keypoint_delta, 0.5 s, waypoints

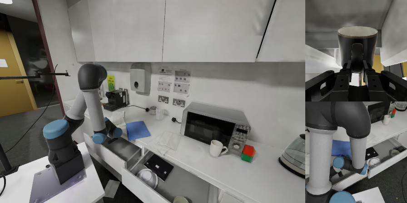R -457 630 846, -69 47 55, -62 0 -78, 17. Camera 585, 1 31 95, 100 -3 0

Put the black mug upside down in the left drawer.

R506539505490499486510499512
